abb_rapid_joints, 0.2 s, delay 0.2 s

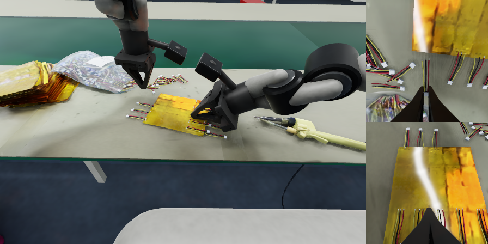R joints -84 65 -87 -134 67 18 -14, 366 27 14, 21 76 -62, 97 -26 0, 0. L joints -112 49 -97 -99 29 25 -70, 453 159 39, 1 0 -100, -99 15 -1, 5. Torso joints 320. Base. Camera 62 59 302, 70 0 -72, 1 -100 1
T_ROB_R: MoveAbsJ [-84.1,65.1,-86.7,-133.6,67.0,18.1,-13.8], vmax, fine, tool0;
T_ROB_R: g_MoveTo 0.0;
T_ROB_L: MoveAbsJ [-112.3,48.5,-97.0,-99.3,28.9,25.2,-70.0], vmax, fine, tool0;
T_ROB_L: g_MoveTo 5.1;
Set_torso [320.0];
Set_base [0.0,0.0,0.0];

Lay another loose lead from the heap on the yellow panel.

T_ROB_L: MoveAbsJ [-110.3,51.8,-96.3,-101.1,22.9,17.0,-71.1], vmax, fine, tool0;
T_ROB_L: g_MoveTo 0.0;
Set_base [-0.2,0.0,0.0];
